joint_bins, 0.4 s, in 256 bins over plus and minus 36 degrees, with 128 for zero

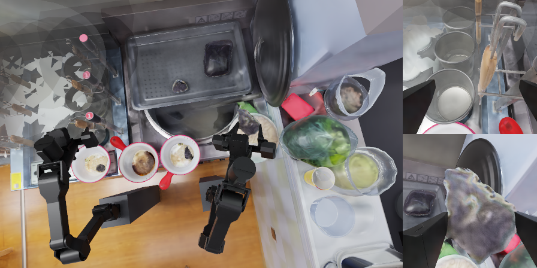R joints -25 57 93 -52 3 -22, 240 -370 455, 85 -44 -28, -33 -87 38, 66. L joints 1 70 74 -44 -1 0, 354 259 281, 77 3 -64, 3 -100 0, 85. Camera 128 -202 1146, 16 -3 -99, -16 -99 0

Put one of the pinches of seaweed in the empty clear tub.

111 128 131 128 114 126 196 128 128 128 128 128 128 253
